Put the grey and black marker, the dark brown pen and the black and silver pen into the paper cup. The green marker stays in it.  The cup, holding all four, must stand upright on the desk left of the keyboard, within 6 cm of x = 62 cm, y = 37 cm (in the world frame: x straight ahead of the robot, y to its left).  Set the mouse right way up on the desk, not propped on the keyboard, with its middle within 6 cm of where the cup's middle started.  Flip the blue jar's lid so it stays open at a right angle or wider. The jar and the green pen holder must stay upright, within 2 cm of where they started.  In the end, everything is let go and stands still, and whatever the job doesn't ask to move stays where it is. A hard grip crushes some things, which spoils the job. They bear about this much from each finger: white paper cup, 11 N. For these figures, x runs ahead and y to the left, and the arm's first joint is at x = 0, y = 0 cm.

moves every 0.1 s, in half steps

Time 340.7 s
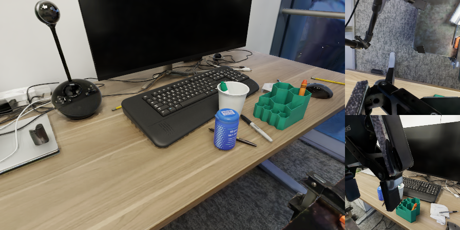C532 R640516347525597507425524439089e642412230

R476514510502496506500
R453526518504494511500
R431540527507492517500
R419548530507490519500
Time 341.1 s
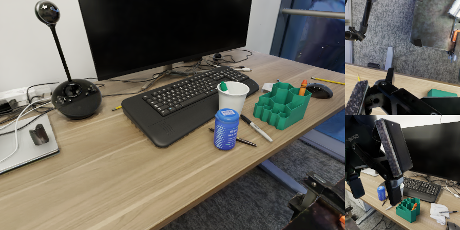C532 R634519349521597510426523437089e642412232

R416550531508490520500
R416550531506490521500
R417550530507490523500
R418550532507490523500
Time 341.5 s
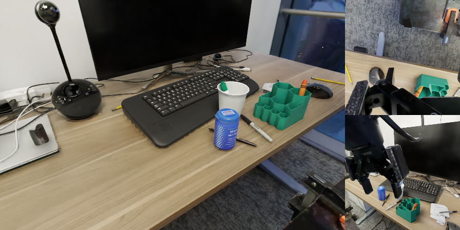C532 R622526353511598515427518434089e641410239

R420550532506488521500
R420548532506488521500
R420548532508488520500
R421548533508488520500
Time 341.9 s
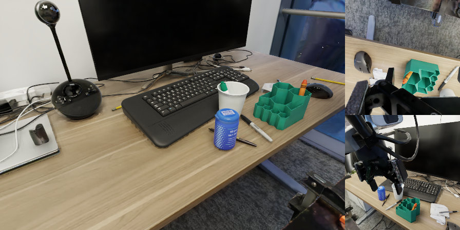C532 R610533358500598520429514431089e639409248

R423550533508488520500
R423550533508488520500
R423550535507488519500
R425550534507488519500
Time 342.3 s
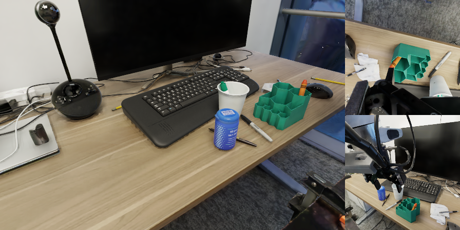C532 R600538361490597523431510428089e636409257

R427548538509488518500
R426546542508488516500
R430544547510488513500
R450532541509490507500
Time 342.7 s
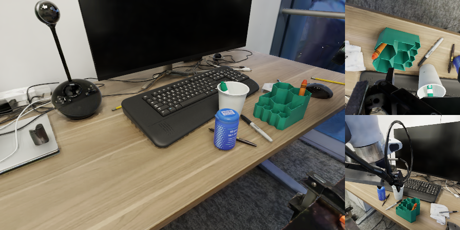C532 R587546364477594525434503425089e627410268

R449534544509490507500
R445536545510490509500
R434538550511490513500
R424544552512488515500
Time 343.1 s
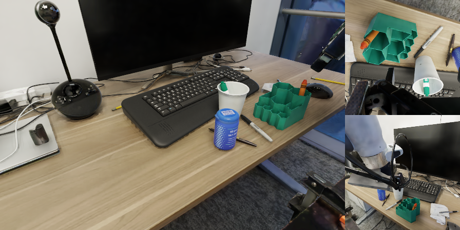C532 R579550368470591527437502423089e617413274

R419548551512488515500
R420552553510486515500
R421550555511486517500
R426548553511488517500
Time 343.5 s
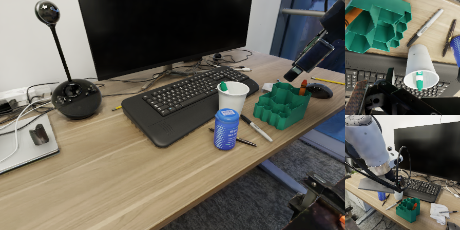C532 R567557372461587529441501419089e607418282

R434542550510490515500
R444536544509492512500
R462524534507494508500
R467518530505496507500
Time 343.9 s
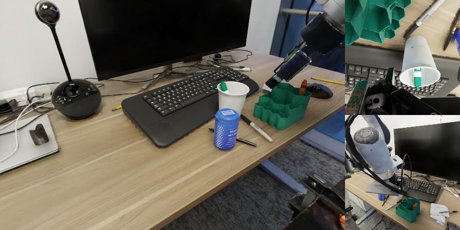C532 R559562376455584530444500417089e602423288

R471514524505496507500
R473512524506496509500
R474510521505496507500
R478510520505496507500
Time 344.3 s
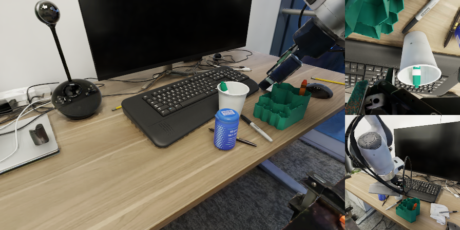C532 R556564378452582530446499416089e600425290

R479510519505496507500
R479510519505498507500
R481510518504498505500
R485508517
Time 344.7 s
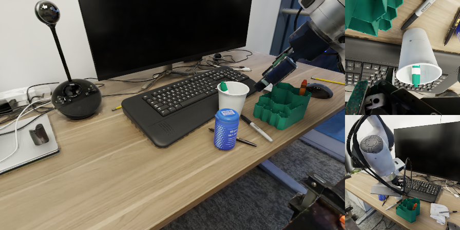C532 R554565379450581531446499416089e599426291

R490506513
R494504511
R495502510
R495500510
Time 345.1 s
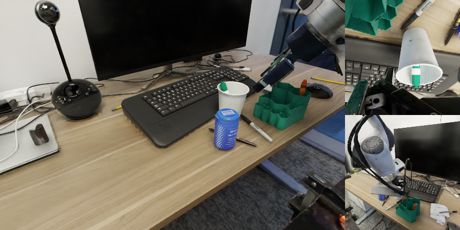C532 R553566379450581531447499415089e598426291

R495500510
R497500508
R498500505
hold
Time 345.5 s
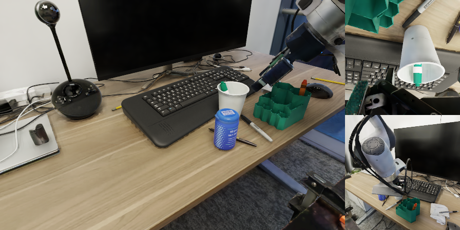C532 R553566381449580531447499415089e598427292

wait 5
R495508504
R490516506
R481530512
R474542515
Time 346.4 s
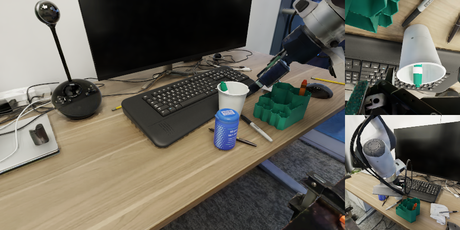C532 R551567381449580532447499415089e597428293

R469550519
R468554521
R470552523
R472546522
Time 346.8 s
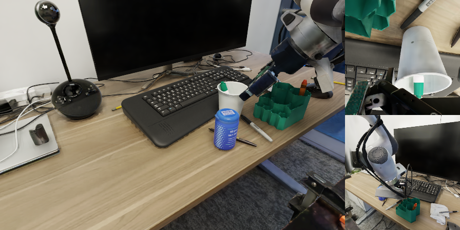C532 R547573383449580531447499415089e593433297

R476540520
R482526516
R485520512
R487516510
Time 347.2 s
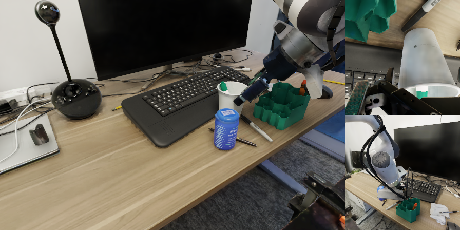C532 R544578386449580531447499415089e590438300

R488516507
R488516507
R488518507
R488518507
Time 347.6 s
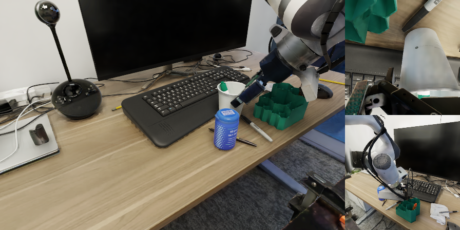C532 R543581387449580531447499415089e589440301

R489514504
R493508503
R494504500
hold
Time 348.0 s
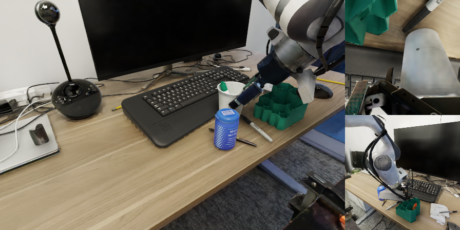C532 R542582387449580531447499415089e588441302

hold
hold
hold
hold
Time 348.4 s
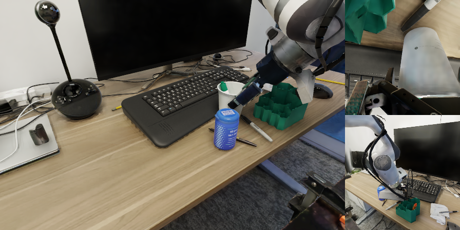C532 R541582387448580531447499415089e588441301

hold
R505500502
R508500503
R505500502
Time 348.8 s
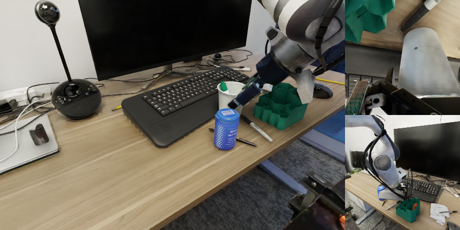C532 R541582387449580531447499415089e587441301

hold
hold
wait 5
R502500499500500500493
R502500499500500500493
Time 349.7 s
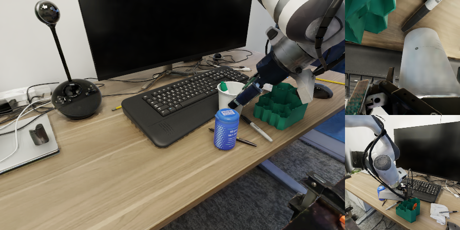C532 R542582387449580531447499415084e587441301

R502500499500500500495
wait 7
R496496501
R493494505
R493484505
R493476505
R493448503
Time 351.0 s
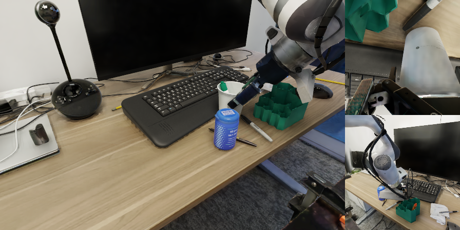C532 R542582388449580532447500415082e587441301

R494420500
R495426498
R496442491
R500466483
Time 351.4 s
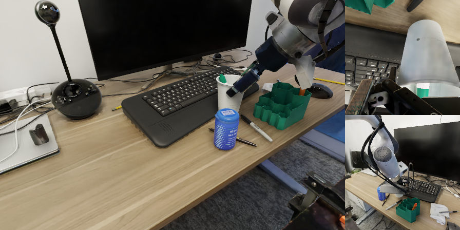C532 R540573390449579533446501416082e589437299

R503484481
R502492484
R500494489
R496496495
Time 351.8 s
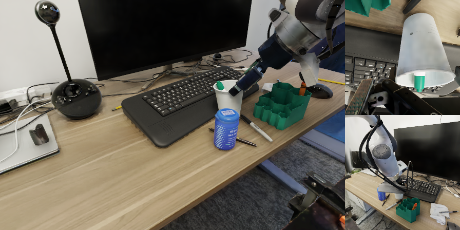C532 R541572388449580531447500415082e590435297

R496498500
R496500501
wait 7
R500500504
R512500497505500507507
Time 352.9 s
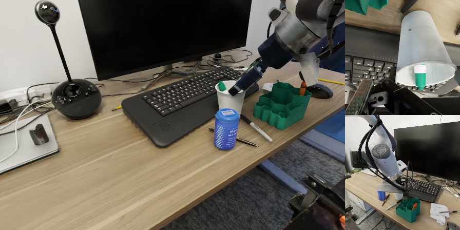C532 R541571387449580531447499415083e591435297

R524500490507500512507
R522500491507500512505
R530496488508500514500
R528488489510498513500
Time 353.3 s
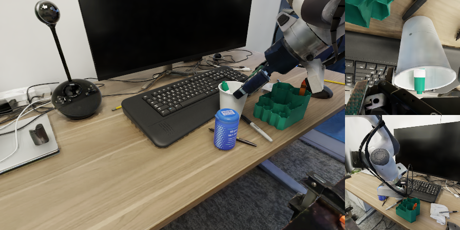C532 R544573386446577533446499416089e592435298

R525484488512498515500
R520482490509498512500
R518482491509500512500
R516482492509500512500
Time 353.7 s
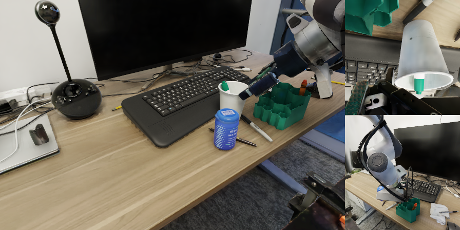C532 R547573385442574535447498415089e594433298

R518484491509500512500
R520486492511500511500
R521484494511500511500
R516484496509500507500
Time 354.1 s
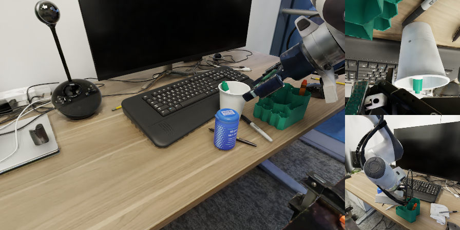C532 R549573383440571536447498415089e596433298

R511484500507500506500
R507482502506500504500
R503484503506500504500
R503484503506500504500
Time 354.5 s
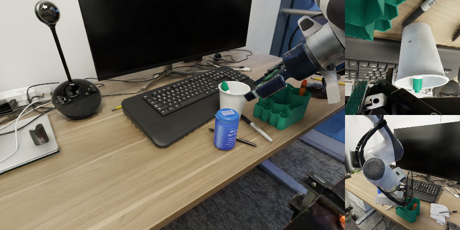C532 R549573383439570537447498415089e596432298

R503486503506500504500
R505488502
R504492500
R502496499
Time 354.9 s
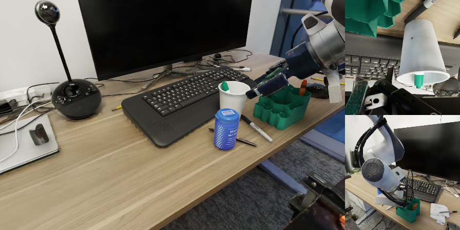C532 R550571383438568538447499415089e597431297

hold
hold
R496502500
hold
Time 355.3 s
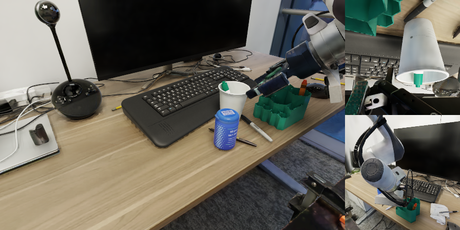C532 R550571383438568538447500415089e597431297

hold
hold
R501502502
R503502501
R501504502
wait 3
R488516509
R478528515
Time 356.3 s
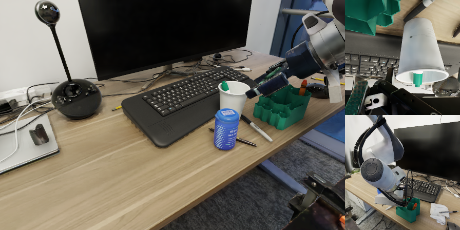C532 R550571383438568539447500415089e597431297

R478528515
R471534520
R470536523
R469536525
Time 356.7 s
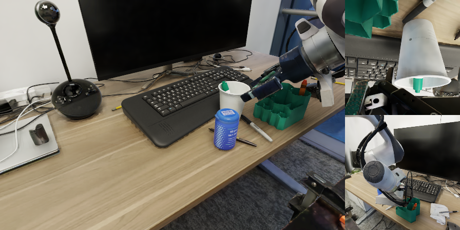C532 R547574384438568539447500415089e594434299

R477530522
R478528520e470532512
R479526519e471530509
R479524517
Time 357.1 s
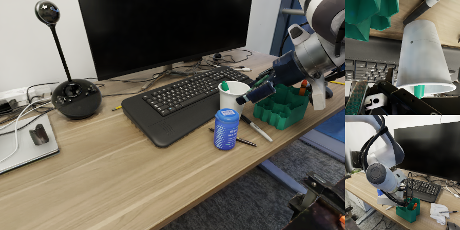C532 R545577386438568539447500415089e591437300

R479524519
R479524519
R482522520
R488518518
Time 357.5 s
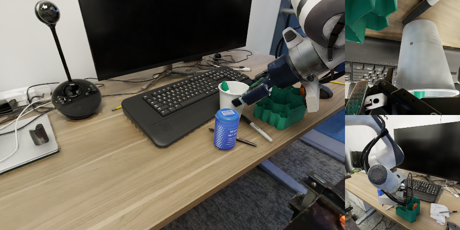C532 R543579387438568538448500415089e589439300

R491516514
R492512512
R494510511
R494508511
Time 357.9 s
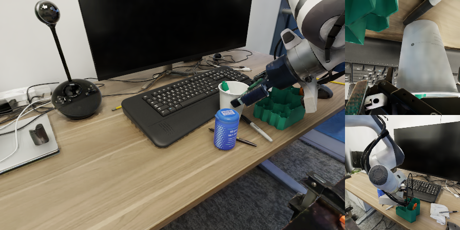C532 R542579387438568539447500415089e589440301

R495508509
R495508509
R498508505
R499506503
